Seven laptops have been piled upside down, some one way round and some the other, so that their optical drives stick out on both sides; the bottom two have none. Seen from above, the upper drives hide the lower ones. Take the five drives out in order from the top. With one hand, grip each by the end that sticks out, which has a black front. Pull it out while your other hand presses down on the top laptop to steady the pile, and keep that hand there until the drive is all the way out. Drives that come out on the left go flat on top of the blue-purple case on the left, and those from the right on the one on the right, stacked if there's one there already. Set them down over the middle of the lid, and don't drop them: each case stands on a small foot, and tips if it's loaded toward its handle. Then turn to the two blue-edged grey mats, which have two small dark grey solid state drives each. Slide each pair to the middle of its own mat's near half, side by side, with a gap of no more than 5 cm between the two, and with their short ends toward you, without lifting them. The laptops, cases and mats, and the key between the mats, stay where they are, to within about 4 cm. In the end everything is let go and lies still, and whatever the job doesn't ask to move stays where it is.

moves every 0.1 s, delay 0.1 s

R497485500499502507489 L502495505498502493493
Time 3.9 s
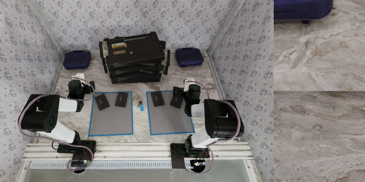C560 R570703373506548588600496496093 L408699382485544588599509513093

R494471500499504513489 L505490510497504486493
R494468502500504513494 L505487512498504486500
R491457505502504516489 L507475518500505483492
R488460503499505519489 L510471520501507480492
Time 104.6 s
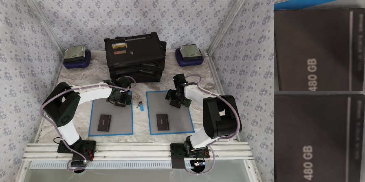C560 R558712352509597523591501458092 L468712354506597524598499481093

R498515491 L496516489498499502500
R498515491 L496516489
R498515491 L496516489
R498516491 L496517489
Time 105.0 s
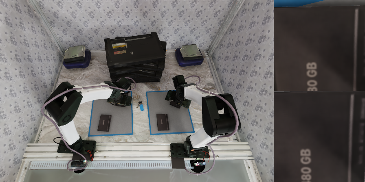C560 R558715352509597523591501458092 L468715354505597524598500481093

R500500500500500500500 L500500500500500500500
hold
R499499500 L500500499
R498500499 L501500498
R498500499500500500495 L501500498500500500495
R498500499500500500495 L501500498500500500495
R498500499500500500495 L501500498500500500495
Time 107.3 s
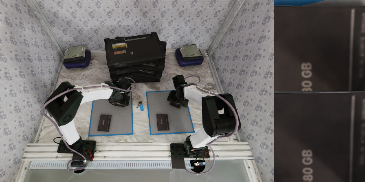C560 R558714352509597523591501458067 L468715354505597525598500481067

R500499499500500500509 L499498499
R500497499 L499496499
R500497489497497501500 L503496488496498501500
R500497478494493501500 L506496476493496502500
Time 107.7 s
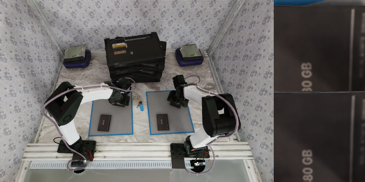C560 R558714352509597523591501458067 L468715354505597525598500482067

R501497469494490501500 L509496467492494502500
R502499462493487501500 L507496463493493502500
R501500460493486501500 L503496463493492501500
R501500461493485501500 L499496461493492501500
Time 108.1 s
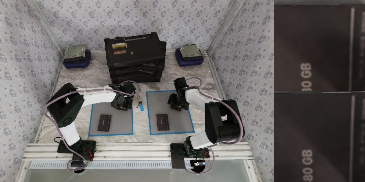C560 R557714345506597522594502466067 L473715346504598521599500485067

R500500462494485500500 L495497460494491501500
R500501463494486500500 L492497459494491501500
R499501463493486500500 L490497461494491502500
R498502464493486500500 L488497462494492502500
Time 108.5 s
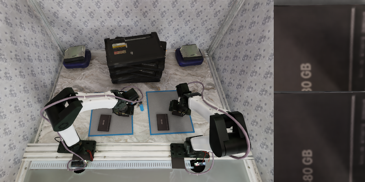C560 R558713336503598520597501478067 L475715335503598519599499490067

R497501464493486500500 L485498464494492502500
R495502464493486500500 L483498464494492502500
R493502464493486500500 L483498464493492502500
R493502463492486500500 L483498464493492501500
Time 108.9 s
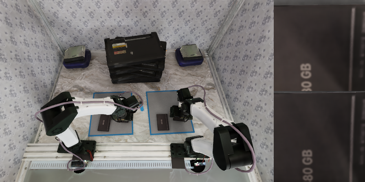C560 R557713327502598518599501489067 L473715326501599516600499495067

R494502463492487500500 L483498464493492501500
R495502463492487500500 L482499464493492502500
R497502470493490500500 L485499473493494502500
R498502478493494500500 L487499482494495502500
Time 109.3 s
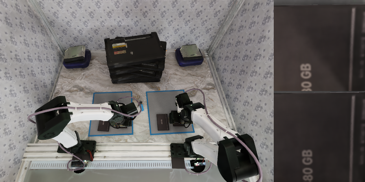C560 R555713320499599516600501500067 L472714317501599514600498501067

R500502485494496500500 L488499489495497502500
R500502488495497500500 L488499490495498503500
R500502489495497500514 L488499491496499503514
R500502490495498500514 L488499491496499503514
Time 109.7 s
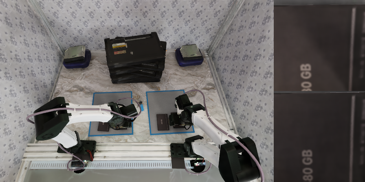C560 R555713317499599514600501503070 L471714316502599513600498503070

R500502491496498499508 L489499492496499503508
R500502494497499499500 L493500495497500502500
R500501496 L496500497
R501501498 L498501499
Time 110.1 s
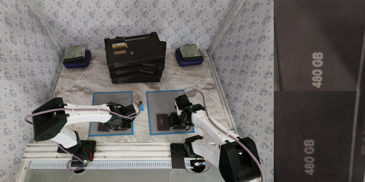C560 R555713316499599511600501504080 L469714314500600510600500504080

R501495499 L499495500
R500489500 L499489500
R500476501 L493469504502500500500
R499462506 L490450509504501499500
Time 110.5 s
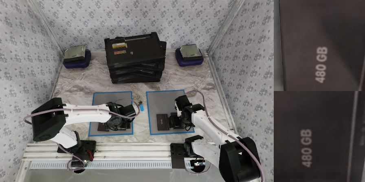C560 R555713313500600508600500505080 L467713313498600508600502504080

R500459514507500501513 L482452518506501498513
R502464515508501501513 L473464526509502499513
R505472513507501500508 L462480528510503503507
R505479512505502500500 L470491521508504505500
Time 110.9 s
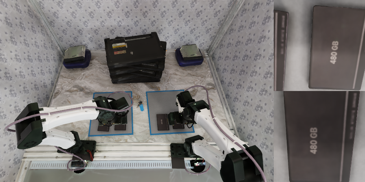C560 R555703316499599512600501506092 L462699317503599513600496506093

R506480517508502500500 L469493520508505505500
R507481521510502500500 L468492524509505504500
R507479526513503500500 L462490528511505503500
R505480524512502500500 L472491523510505503500
